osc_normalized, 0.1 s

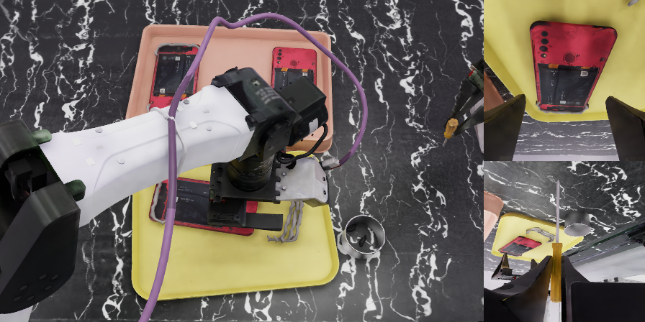R 323 -302 157, -15 21 -96, -82 -57 1, 10. L 257 23 58, 2 3 -100, -100 5 -2, 87. Camera -6 -7 710, 44 0 -90, 1 -100 0

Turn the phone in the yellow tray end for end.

[0.000, 0.000, 0.000, 0.000, 0.000, 0.000, 1.00, 0.001, 0.019, -0.012, 0.014, 0.001, -0.026, -0.93]
